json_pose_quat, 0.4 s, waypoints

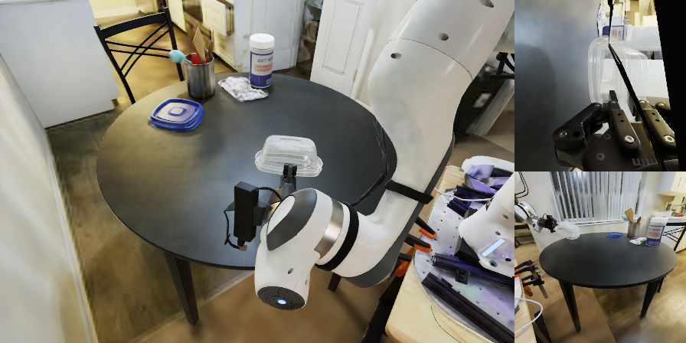R 472 235 162, 48 -85 -19, 10 -17 98, 20. Camera 242 696 641, 42 -60 -69, -80 -60 3
{"arm": {"position": [0.472, 0.235, 0.162], "rotation": [0.615, 0.746, 0.198, 0.161], "gripper": 0.020}}

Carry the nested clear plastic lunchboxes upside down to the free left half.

{"arm": {"position": [0.480, 0.238, 0.147], "rotation": [0.613, 0.746, 0.202, 0.163], "gripper": 0.001}}
